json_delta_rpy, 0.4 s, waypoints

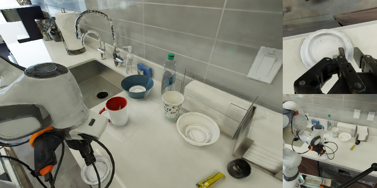R 284 -154 27, 0 1 -100, 26 97 1, 24. Camera 221 -464 497, 57 54 -62, 66 -75 -4

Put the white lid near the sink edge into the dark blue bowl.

{"arm": {"position": {"x": 0.4, "y": 4.4, "z": -0.5}, "rotation": {"roll": 0.7, "pitch": -0.3, "yaw": -0.3}, "grip": 0.28}}
